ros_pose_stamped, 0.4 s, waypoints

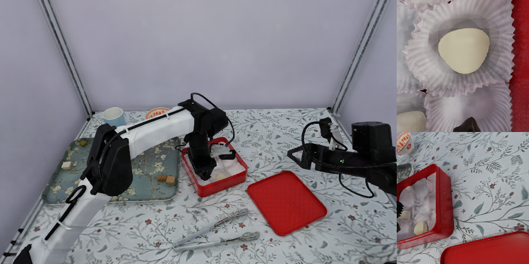R 315 -259 160, 67 53 -52, 29 -83 -48, 92. L 325 24 56, -7 -11 -99, -94 -33 11, 19. Camera -160 14 667, 75 4 -66, 3 -100 -3
right_pose: {position: {x: 0.3152, y: -0.2593, z: 0.1603}, orientation: {x: -0.870, y: -0.033, z: -0.397, w: 0.290}}
right_gripper: {position: 0.0920}
left_pose: {position: {x: 0.3247, y: 0.0244, z: 0.0559}, orientation: {x: 0.816, y: -0.574, z: 0.003, w: 0.067}}
left_gripper: {position: 0.0189}

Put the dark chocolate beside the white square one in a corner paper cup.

right_pose: {position: {x: 0.3152, y: -0.2592, z: 0.1604}, orientation: {x: -0.870, y: -0.034, z: -0.398, w: 0.290}}
left_pose: {position: {x: 0.3265, y: 0.0227, z: 0.0586}, orientation: {x: 0.817, y: -0.573, z: 0.012, w: 0.063}}
left_gripper: {position: 0.0166}
